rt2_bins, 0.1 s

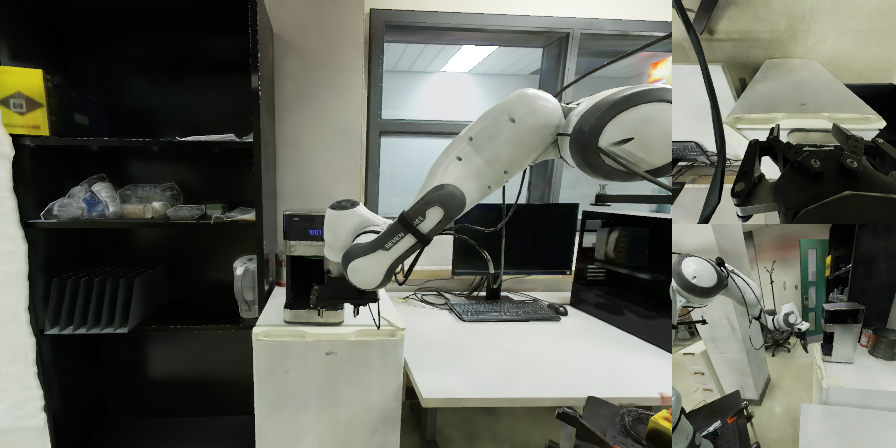R 676 178 87, 27 -22 -94, 62 79 0, 88. Camera 150 648 443, 75 -65 -14, -66 -76 1

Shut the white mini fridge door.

0 128 128 128 128 128 128 0
